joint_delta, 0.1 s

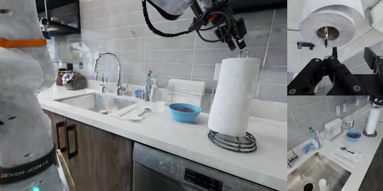R joints -28 -3 12 -110 -20 141 33, 652 -214 540, 47 -37 -80, 61 79 -1, 51. Camera 19 -429 460, 62 75 -21, 78 -63 3

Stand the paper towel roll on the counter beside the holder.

R498508499477488529512499
